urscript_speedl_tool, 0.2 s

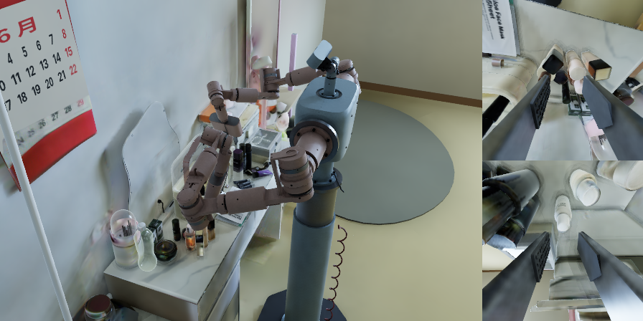R -44 1185 1908, 19 89 41, -90 0 43, 36. L -129 1157 1351, -26 97 3, -20 -3 -98, 42. Camera 1335, 0 56 83, 100 0 0

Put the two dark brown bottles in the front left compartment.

speedl(in_tool([0.000, 0.000, 0.000, 0.00, 0.00, 0.00]), a=5) # right
rq_move(144) # right
speedl(in_tool([-0.234, -0.023, 0.153, 0.02, -0.55, -0.25]), a=5) # left
rq_move(125) # left
